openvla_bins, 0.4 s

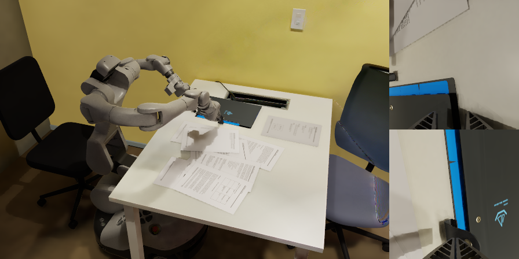R 132 -59 2073, 35 29 89, 38 -91 15, 0. L 6 -121 2216, 61 80 2, -55 40 73, 25. Camera 1175, 0 -83 -56

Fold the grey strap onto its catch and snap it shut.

128 128 128 128 128 128 0 125 127 129 128 128 128 55
